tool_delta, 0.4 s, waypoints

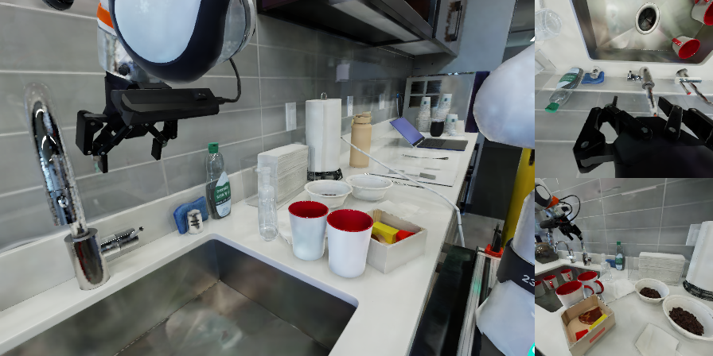R -244 107 437, -38 87 32, -62 1 -78, 87. Camera 354, -1 31 95, 100 4 0

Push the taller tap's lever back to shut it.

R517492507499504501499
